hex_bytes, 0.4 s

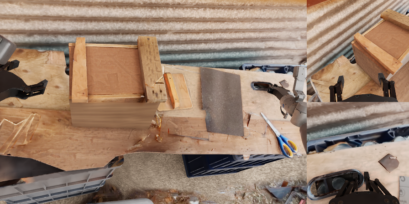R 782 854 538, 17 61 78, 98 -13 -11, 13. L -127 592 308, 44 53 72, 86 -1 -51, 72. Camera 871, 25 88 41, 96 -27 0

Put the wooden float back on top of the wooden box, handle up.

800800800800800800CE58077FB7FF7FF7FF7FF000
